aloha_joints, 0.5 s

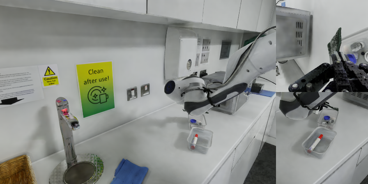R joints 6 16 -4 -108 -59 108 21, 605 -172 142, 1 -84 -55, -16 54 -83, 5. Camera 143 647 523, 76 -58 -30, -61 -79 -1
[0.103, 0.281, -0.067, -1.893, -1.029, 1.890, 0.369, 0.05]

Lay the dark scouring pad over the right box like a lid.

[0.106, 0.318, -0.073, -1.940, -1.042, 1.889, 0.446, 0.17]
